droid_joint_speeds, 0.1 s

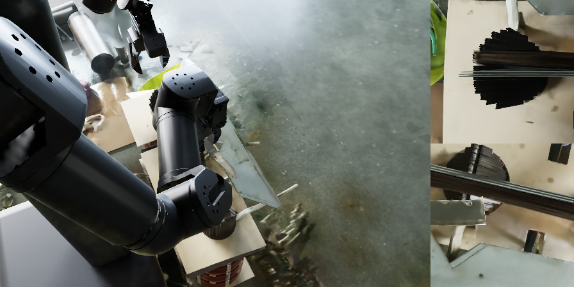R joints -32 -19 77 -98 42 58 70, 319 -2 121, 2 11 -99, 97 23 5, 26. L joints -16 65 -60 -121 -21 51 -55, 273 305 137, 0 0 -100, -100 0 0, 63. Camera 112 -522 974, 22 50 -84, 91 -41 0

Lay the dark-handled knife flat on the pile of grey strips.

[0.04, 0.28, -0.27, 0.56, -0.13, 0.00, -0.39, 1.00, 0.00, 0.00, 0.00, 0.00, 0.00, 0.00, 0.00, 0.32]
